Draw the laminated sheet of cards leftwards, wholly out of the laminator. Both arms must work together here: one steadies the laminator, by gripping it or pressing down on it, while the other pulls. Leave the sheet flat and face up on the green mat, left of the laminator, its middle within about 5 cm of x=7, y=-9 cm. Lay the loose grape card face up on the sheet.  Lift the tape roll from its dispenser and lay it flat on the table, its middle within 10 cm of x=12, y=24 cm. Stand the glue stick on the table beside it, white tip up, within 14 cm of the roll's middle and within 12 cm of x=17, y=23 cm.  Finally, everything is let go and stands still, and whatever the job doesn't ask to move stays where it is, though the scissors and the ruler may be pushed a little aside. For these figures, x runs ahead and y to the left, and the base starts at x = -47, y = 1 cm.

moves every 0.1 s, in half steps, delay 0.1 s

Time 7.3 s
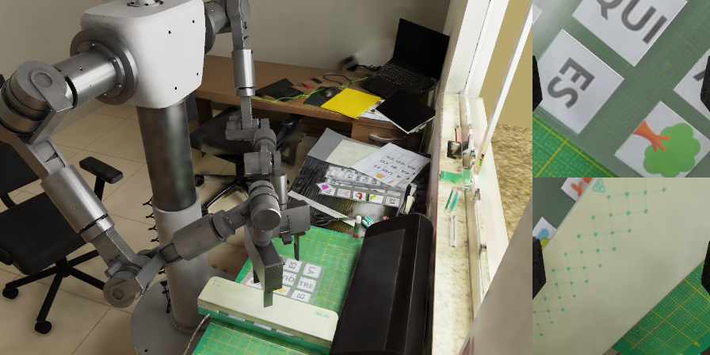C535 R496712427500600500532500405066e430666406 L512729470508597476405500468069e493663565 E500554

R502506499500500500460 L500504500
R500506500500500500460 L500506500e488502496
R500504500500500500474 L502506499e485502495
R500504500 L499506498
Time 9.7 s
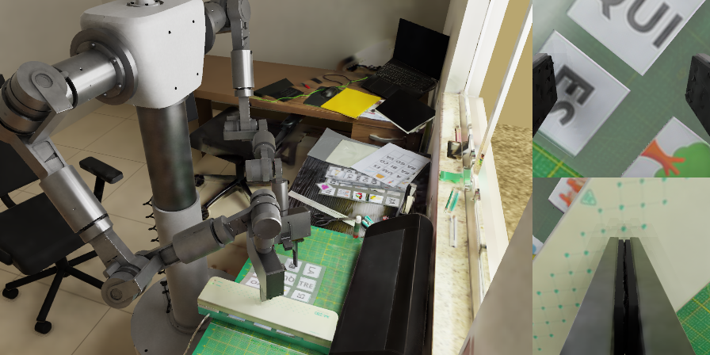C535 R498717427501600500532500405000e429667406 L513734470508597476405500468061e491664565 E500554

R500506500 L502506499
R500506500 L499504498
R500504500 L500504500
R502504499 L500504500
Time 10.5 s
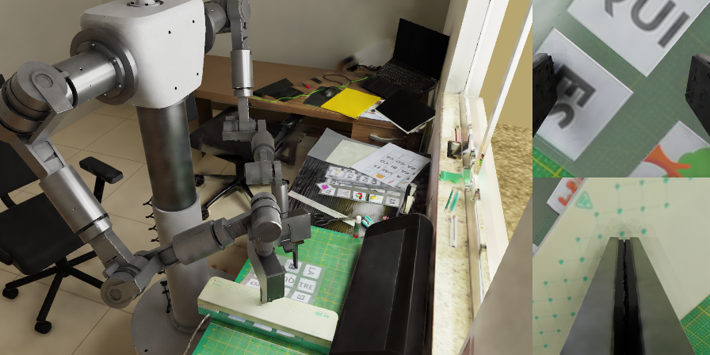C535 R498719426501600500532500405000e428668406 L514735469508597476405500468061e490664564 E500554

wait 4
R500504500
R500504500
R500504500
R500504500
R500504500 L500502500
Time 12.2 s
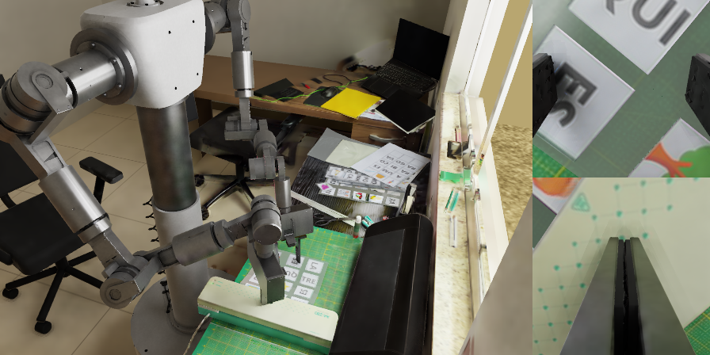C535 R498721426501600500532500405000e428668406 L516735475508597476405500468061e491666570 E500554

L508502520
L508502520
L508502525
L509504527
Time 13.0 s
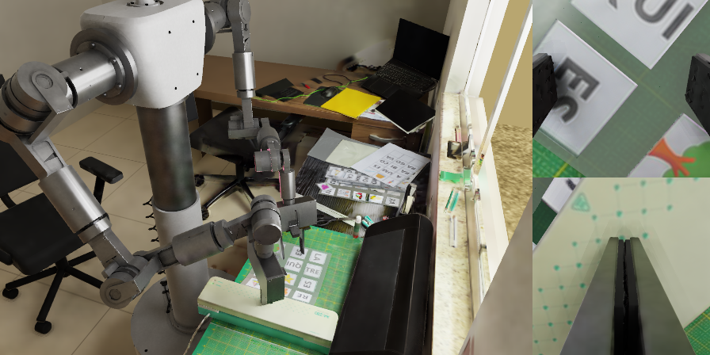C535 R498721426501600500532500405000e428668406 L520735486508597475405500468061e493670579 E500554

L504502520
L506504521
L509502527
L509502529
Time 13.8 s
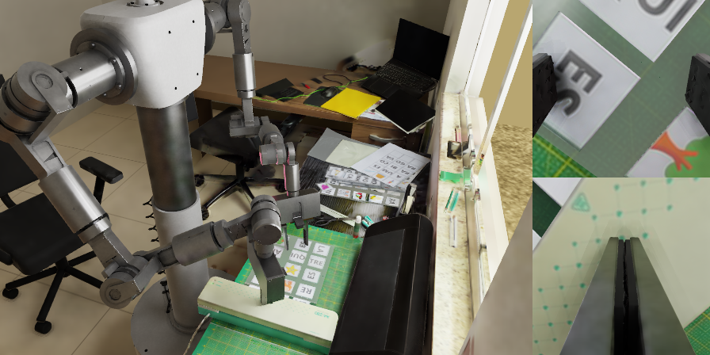C535 R498721426501600500532500405000e428668406 L524735496508597475405500467061e492672588 E500554

L506504521e489506511
L506502521e489506511
L506502526
L508504529
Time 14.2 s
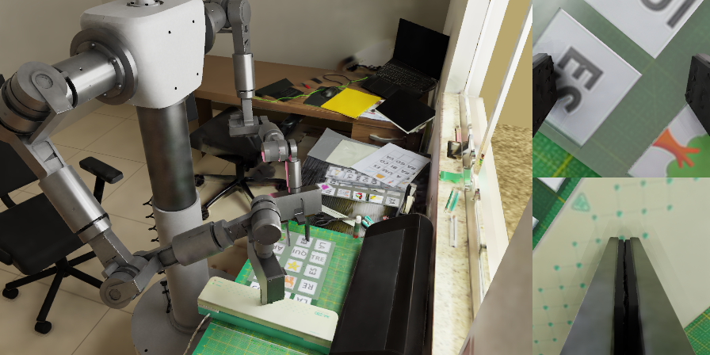C535 R498721426501600500532500405000e428668406 L525735500508597475405500468061e492673591 E500554

L509502529
L510502530
L510502530
L509502529
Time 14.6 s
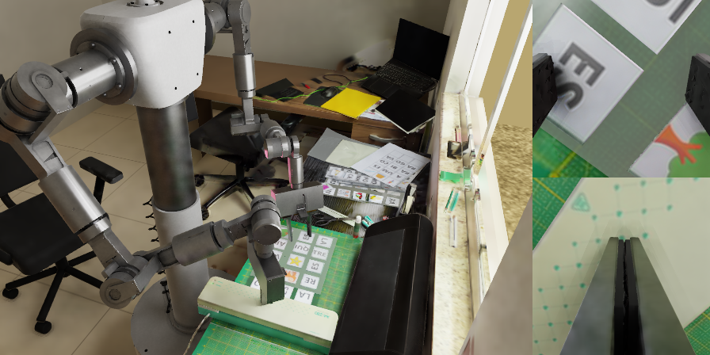C535 R498721426501600500532500405000e428668406 L528735506508597475405500468061e492674596 E500554

L505502522
R500470500 L502470510e494502496
R500436500 L499438503e500498483
R489428483 L514430529510494504500
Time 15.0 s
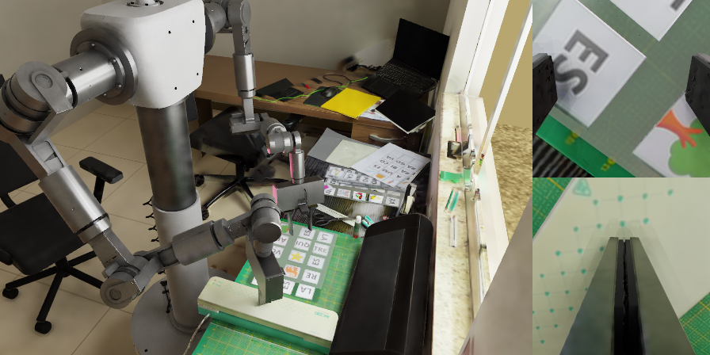C535 R497718426500600500532500405000e428667405 L528732511508597478405500468061e493674598 E500554

R478430466 L529430561523490510500
R486462476 L520458537515494505500
R497494493 L506490504
hold
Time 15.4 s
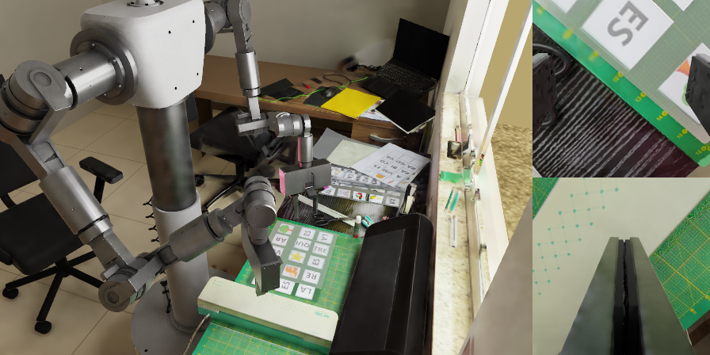C535 R495706422501600500532500405000e431665402 L532721518505599487407500464061e498671594 E500554

hold
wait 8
L509504511e500502504
L533512543503498501500e498504516
L559524582508496503500e497506529
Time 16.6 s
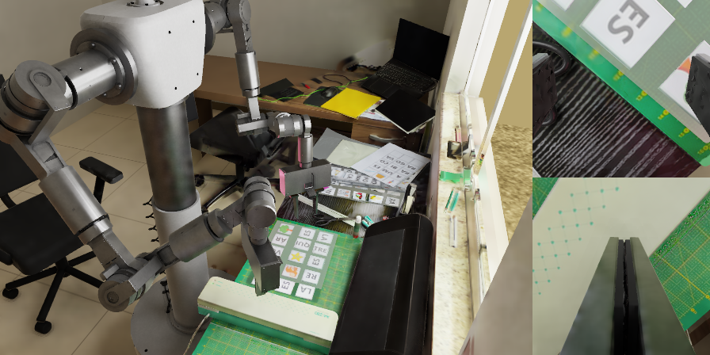C535 R495706422501600500531500405000e431665402 L532721519505599487407500464061e498671594 E500554

L576532618510496503500e494506539
L580534644510494504500e489508548
L574534660511492506500e490506549
L561530661510494504500e487506548
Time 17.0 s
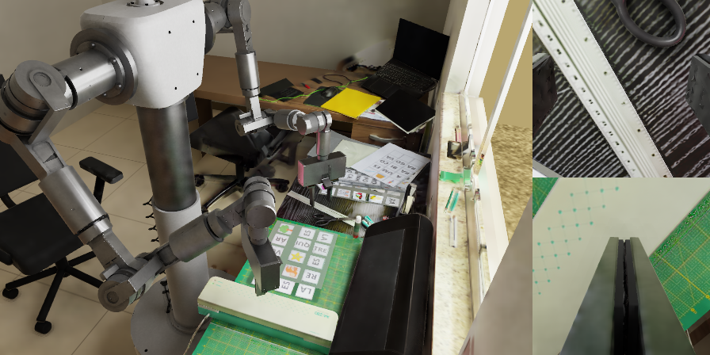C535 R495706422501600500531500405000e431665402 L548727542503600493408500462061e497673602 E500554

L543524649508494503500e485504543
L529516620506494504500e489504532
L515508574e495500519
L504502526e499500507
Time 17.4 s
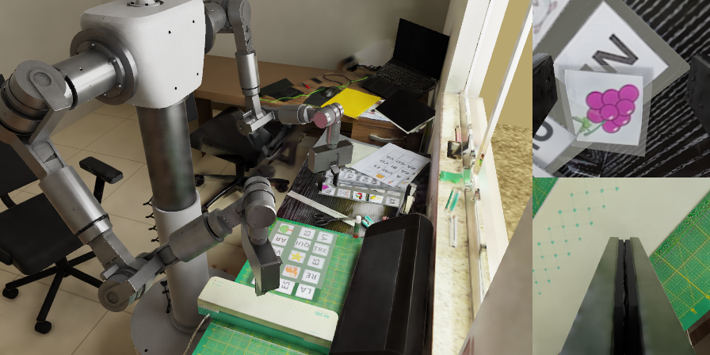C535 R495706422501600500531500405000e431665402 L558732574500600500409500458061e494674611 E500554

L500502504
hold
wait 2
L498502501
L499504503
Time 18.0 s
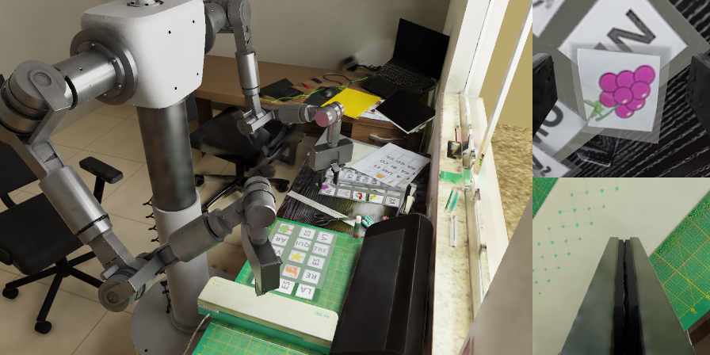C535 R495706422501600500531500405000e431665402 L559733578500600501409500457061e494674612 E500554

L500504504
L499502503
L499504503
L499504503
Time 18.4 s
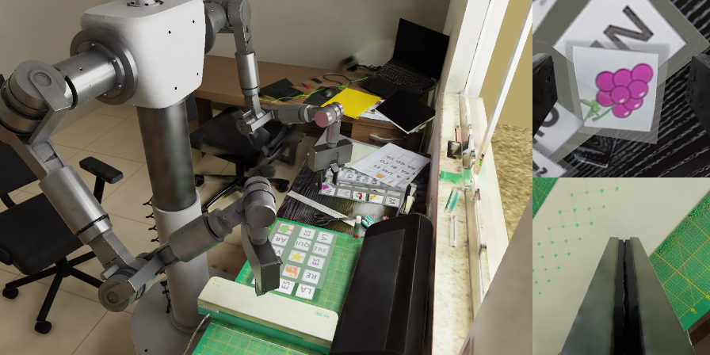C535 R495706422501600500531500405000e431665402 L559733578499600500409500458061e493674613 E500554

L499504503
L499504503
L499504503
L499504503
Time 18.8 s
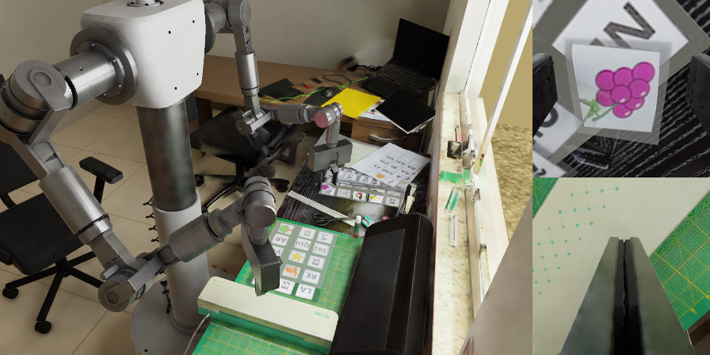C535 R495706422501600500531500405000e431665402 L559734578500600500409500458061e493674613 E500554

L500504504
L499504503
L499504503
L499504503
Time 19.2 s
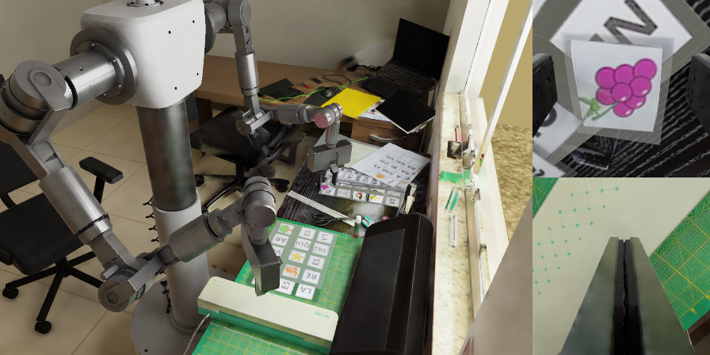C535 R495706422501600500531500405000e431665402 L558735579500600500409500458061e492674614 E500554

L499504503502500499500
L498504501
L498504501
L501504502
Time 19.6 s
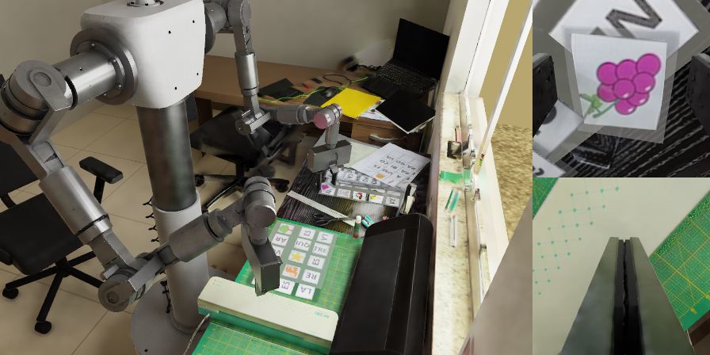C535 R495706422501600500531500405000e431665402 L558735580500600501410500457061e492674614 E500554

L501506502
L500506500
L500504500
L500504500
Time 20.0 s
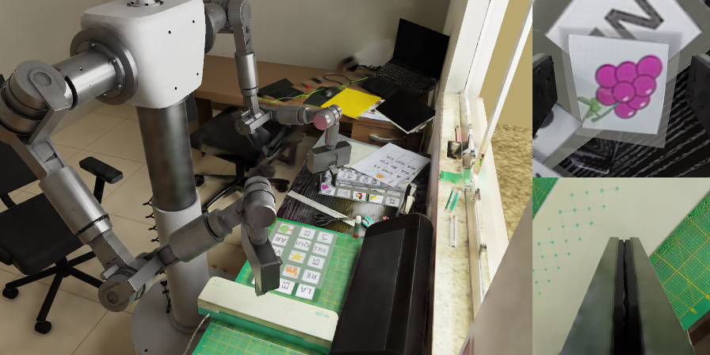C535 R495706422501600500531500405000e431665402 L558736580500600501410500457061e492674614 E500554

L500506500
L500504500
L500504500
L500506500
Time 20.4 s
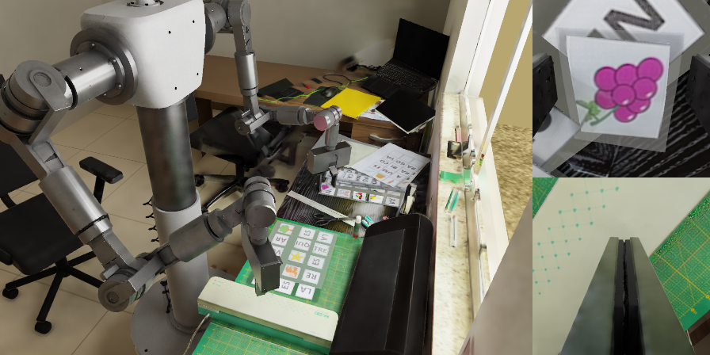C535 R495706422501600500531500405000e431665402 L558737580500600501410500457061e492674614 E500554

L500500500
L500500500
L500500500
L500498500
L498496501
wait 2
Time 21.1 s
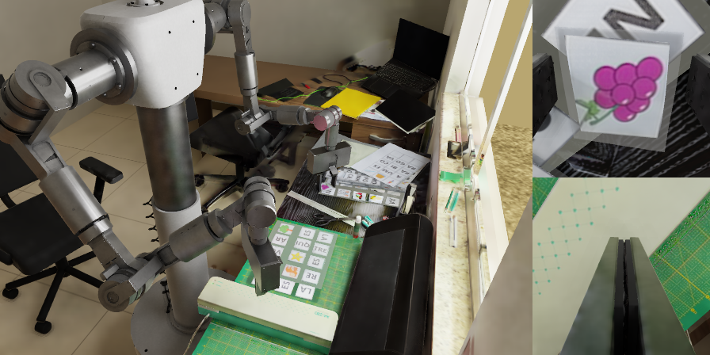C535 R495706422501600500532500405000e431665402 L558737580500600501410500457061e491674614 E500554

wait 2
L500502500500500500495
L500502500500500500495
L500500500500500500495
L500500500500500500495
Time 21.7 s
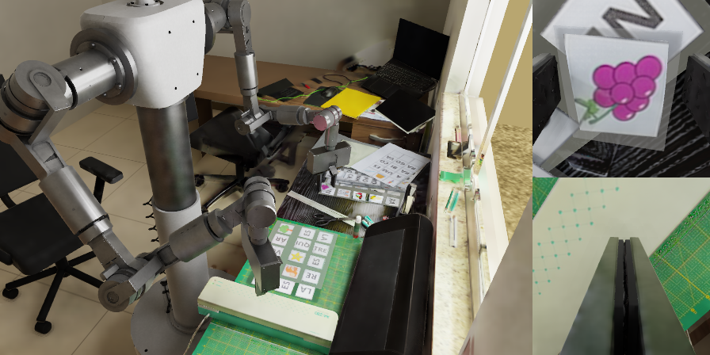C535 R495706422501600500532500405000e431665402 L558737580500600501410500457056e491674614 E500554

L500500500500500500495
L500500500500500500495
L500500500500500500495
L500500500500500500495
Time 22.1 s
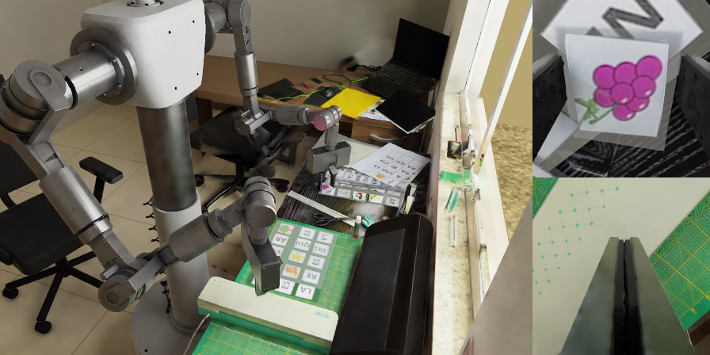C535 R495706422501600500532500405000e431665402 L558737580500600501410500457051e491674614 E500554

L500500500500500500495
L500500500500500500495
L500500500500500500495
L500500500500500500495
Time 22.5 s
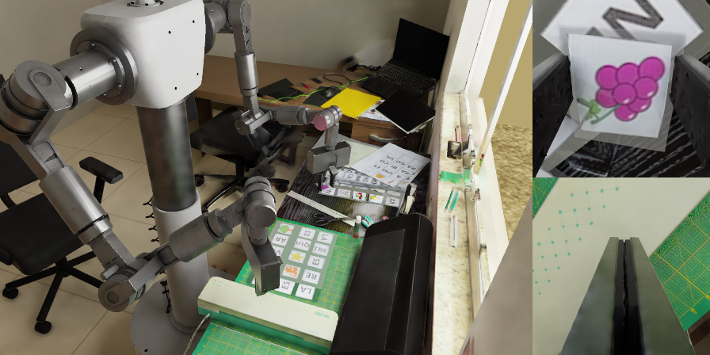C535 R495706422501600500532500405000e431665402 L558737580500600501410500457045e491674614 E500554

L500500500500500500495
L500500500500500500495
L500500500500500500495
L500502500500500500509
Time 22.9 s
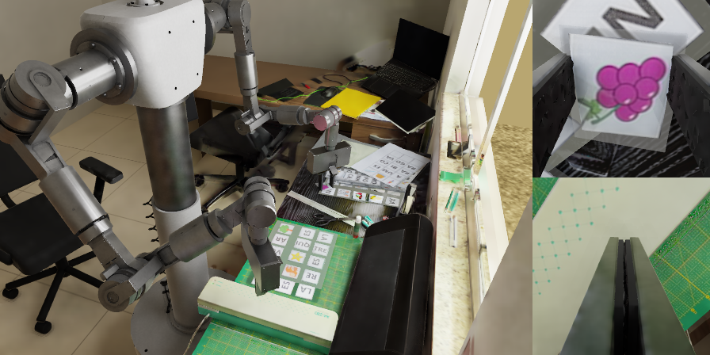C535 R495706422501600500532500405000e431665402 L558737580500600501410500457043e491674614 E500554

L500486500
L500470500
L495462483500506500500
L488456466500512500500
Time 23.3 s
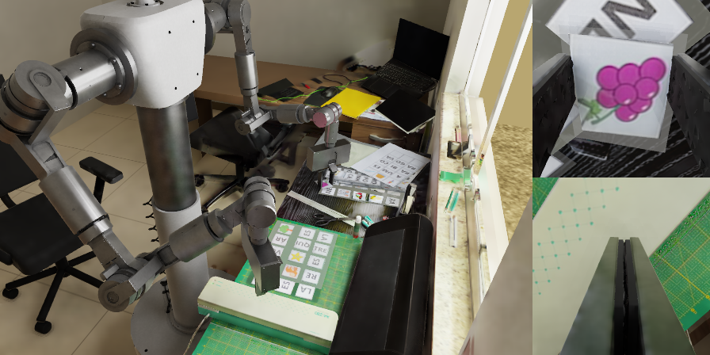C535 R495706422501600500532500405000e431665402 L557733580499600501409500458043e492674614 E500554

L486454460500512500500
L486454460500512500500
L493474477500508500500
L500496494
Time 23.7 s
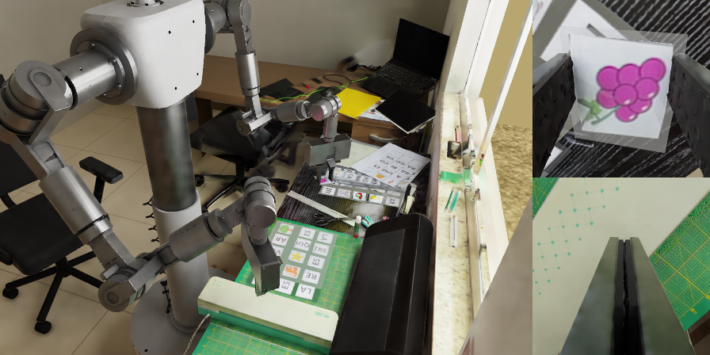C535 R495706422501600500532500405000e431665402 L555724572500600501406500466043e495673610 E500554

hold
hold
hold
L497502486498504501500e500500496
L492510443496518502500e510496481
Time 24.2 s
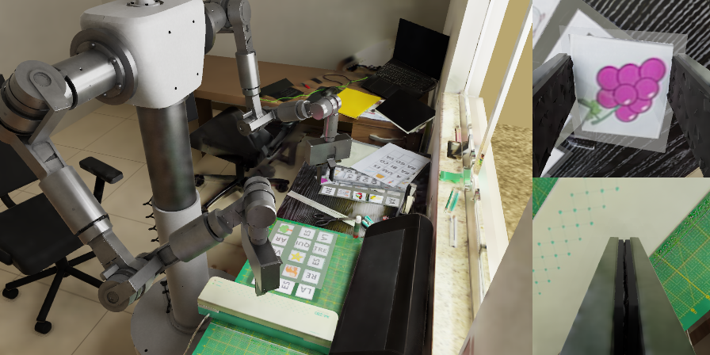C535 R495706422501600500532500405000e431665402 L555723571500600501406500467043e496673608 E500554

L481518391495534504500e520492459
L467520349495544504500e528486441
L453518325494554502500e532480429
L440516319494560502500e533474422
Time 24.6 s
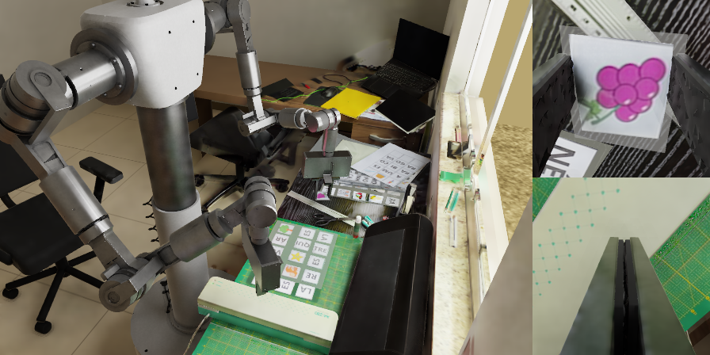C535 R495706422501600500532500405000e431665402 L550727551497600499401497488043e498672602 E500554

L431514329498560501500e532470418
L428512350501558497500e528466420
L435510375500552496500e523466428
L446508403501544493500e516470439
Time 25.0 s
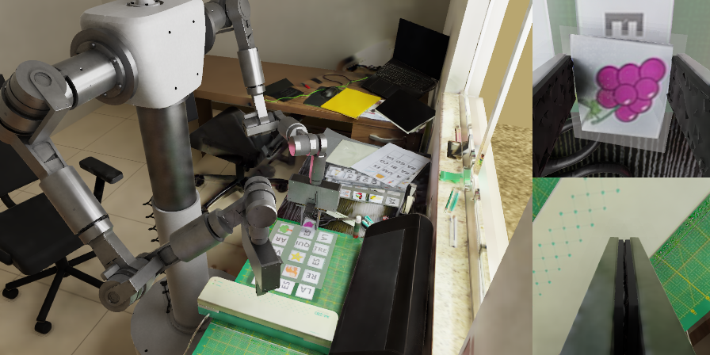C535 R495706422501600500532500405000e431665402 L534731512496600499408496538043e506665583 E500554

L460506432501532493500e511476452
L479504463501518497500e508484473
L493500488502508499500e504492488
hold
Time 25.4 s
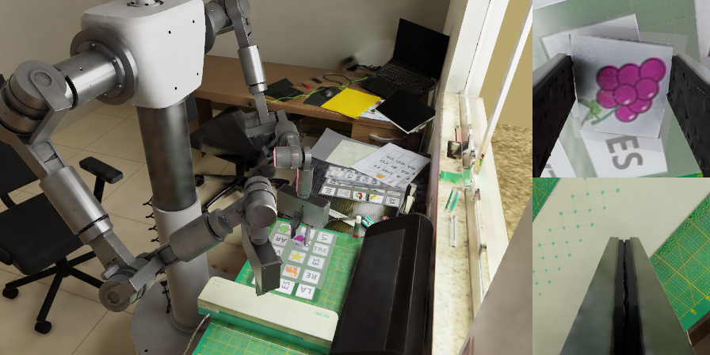C535 R495706422501600500532500405000e431665402 L526733499499600501417499556043e508660574 E500554

hold
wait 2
L499504498
L499506498
L502506499
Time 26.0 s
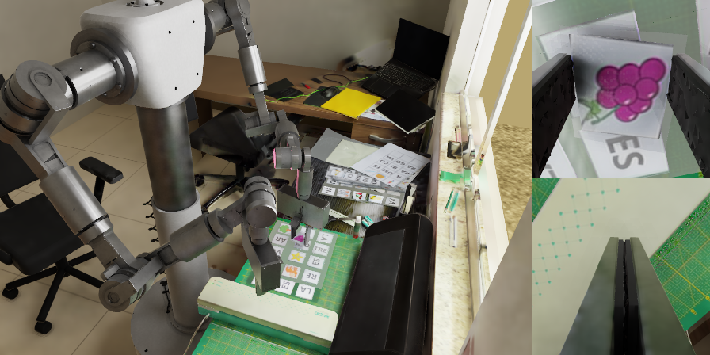C535 R495706422501600500532500405000e431665402 L527733500499600501417498556043e508660573 E500554

L502506499e484508498
Le481510497
L497504499
L500506500
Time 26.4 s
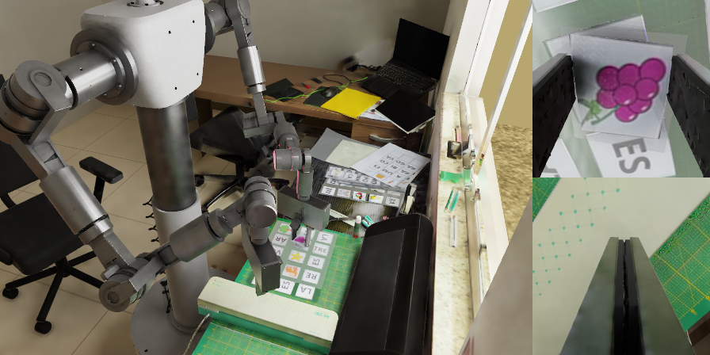C535 R495706422501600500532500405000e431665402 L527734499500600501418499557043e506661572 E500554

L500506500
L500504500
L502504499
L500506500499498498500
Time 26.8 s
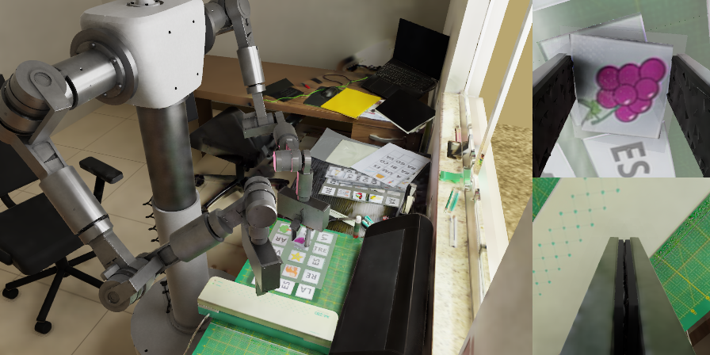C535 R495706422501600500532500405000e431665402 L527735499500600501418499557043e506661572 E500554

L500504500e488508503
hold
hold
hold
